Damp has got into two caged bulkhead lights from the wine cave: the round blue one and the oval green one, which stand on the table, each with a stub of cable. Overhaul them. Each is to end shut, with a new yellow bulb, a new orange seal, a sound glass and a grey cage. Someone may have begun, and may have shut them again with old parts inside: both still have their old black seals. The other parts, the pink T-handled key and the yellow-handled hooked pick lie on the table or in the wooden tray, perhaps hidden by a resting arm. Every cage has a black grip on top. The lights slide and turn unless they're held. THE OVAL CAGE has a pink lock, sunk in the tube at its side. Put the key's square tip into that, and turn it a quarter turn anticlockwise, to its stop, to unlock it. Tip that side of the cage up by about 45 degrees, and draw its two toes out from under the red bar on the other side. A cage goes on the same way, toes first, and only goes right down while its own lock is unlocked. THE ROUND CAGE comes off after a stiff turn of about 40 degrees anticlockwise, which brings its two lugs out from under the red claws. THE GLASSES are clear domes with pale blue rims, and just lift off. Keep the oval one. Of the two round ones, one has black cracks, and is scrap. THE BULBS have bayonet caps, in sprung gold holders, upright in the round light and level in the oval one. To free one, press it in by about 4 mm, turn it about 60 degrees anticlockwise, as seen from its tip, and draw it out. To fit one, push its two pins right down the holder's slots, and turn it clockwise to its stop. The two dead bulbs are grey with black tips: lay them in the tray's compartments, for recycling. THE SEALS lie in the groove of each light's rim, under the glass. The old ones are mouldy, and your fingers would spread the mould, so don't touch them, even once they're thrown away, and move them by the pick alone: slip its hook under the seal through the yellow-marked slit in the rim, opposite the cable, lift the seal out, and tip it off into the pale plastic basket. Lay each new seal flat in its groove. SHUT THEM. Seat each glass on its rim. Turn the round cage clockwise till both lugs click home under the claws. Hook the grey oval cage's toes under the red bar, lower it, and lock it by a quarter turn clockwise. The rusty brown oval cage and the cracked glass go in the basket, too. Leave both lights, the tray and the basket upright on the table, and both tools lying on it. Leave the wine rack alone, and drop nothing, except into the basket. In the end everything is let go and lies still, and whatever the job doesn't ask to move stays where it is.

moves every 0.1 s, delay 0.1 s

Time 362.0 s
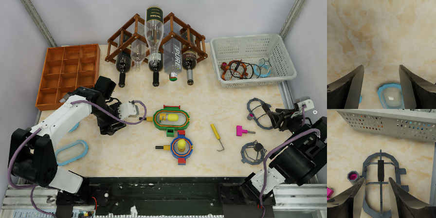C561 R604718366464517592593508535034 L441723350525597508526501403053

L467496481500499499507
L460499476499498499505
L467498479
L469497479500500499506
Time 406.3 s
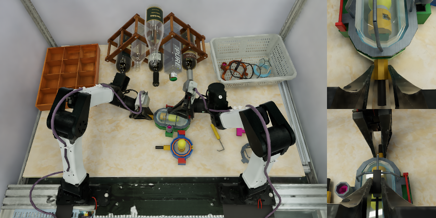C561 R501717367403516518520512597012 L482737369587545483480501402020

R500502501 L498503501
L499503501
R499502499 L499503501
L499503501
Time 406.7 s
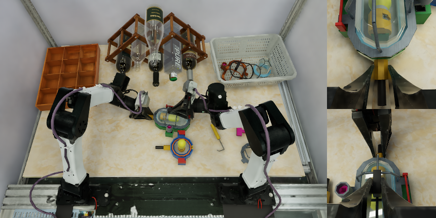C561 R501717367403516518520512597012 L482737369587545483480501402020

L498503501
R500503498501500499490 L498503500
R500504497503500499490 L498503500
R500505496506500499490 L498503501
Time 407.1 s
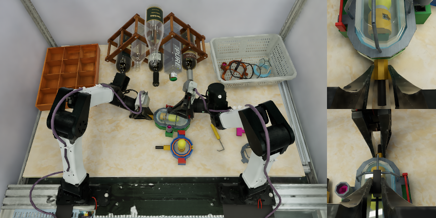C561 R501718368403516518520511597012 L482737369587545483480501402020

R501505495507501499490 L498503501
R501506494508501499490 L498503501
R500506494508501498490 L499503501
R500506495506501498490 L499502501
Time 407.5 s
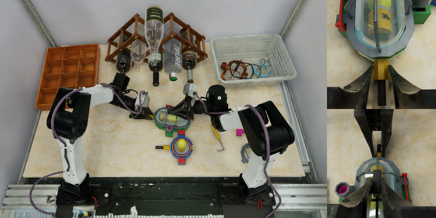C561 R501718367403515518519504598012 L482737369587545483480501402020

R500505497503502498490 L498503501
R501505497 L498503501
R501504498 L498503501
R501504497 L499503501
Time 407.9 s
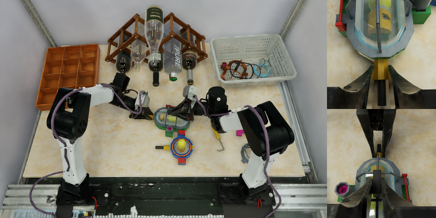C561 R501718366403514518519500598012 L482737369587545483480501402020

R501504497 L499503501
R501503497 L499503501
R501503497 L499503501
R501503497 L498503500
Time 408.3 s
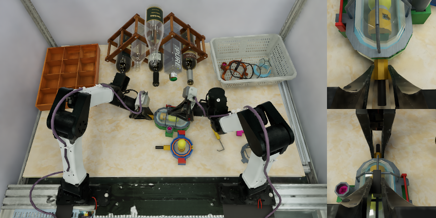C561 R501719366403515520520499598012 L482737369587545483480501402020

R501503498 L498503500
R501503498 L498503500
R501503498 L499503500
R501503498 L498503500
R501503498 L498503500
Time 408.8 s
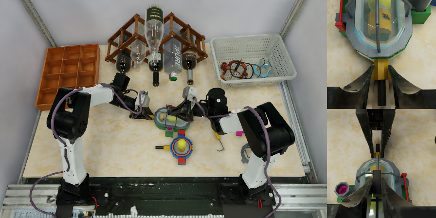C561 R501719366403515520520499598012 L482737369587545483480501402020

R501503499 L498503500
R501503499 L498503500
R501503499 L498503500
R500503499 L498503500
R500503499 L498503500
R500502500 L498503500
R500502500 L498503500
R500502500 L498503500
R500502500499500500519 L498503500
R500502500499500500519 L498503500
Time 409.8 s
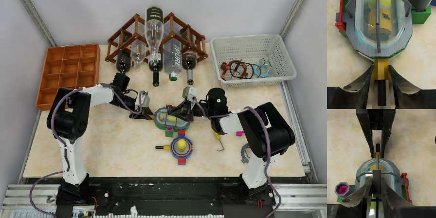C561 R501719366403515520520499598012 L482737369587545483480501402020

R500501500499500500518 L498503500
R499495504503500502500 L498503500
R499495504503500502500 L498503500
R499495504503500501500 L498503500
